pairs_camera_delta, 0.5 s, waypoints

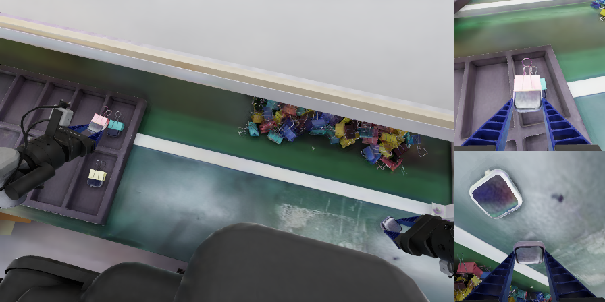R 460 212 817, -15 11 98, -81 56 -19, 45. L -388 -64 863, 31 -46 83, 92 38 -13, 45. Camera 876, 0 -32 -95

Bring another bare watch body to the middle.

R: position x=+0 y=-6 z=-13 rotation rx=+0.1 ry=-0.3 rz=-0.4 grip=-45 | L: position x=-45 y=-21 z=+9 rotation rx=-0.3 ry=-2.3 rz=-5.8 grip=-45
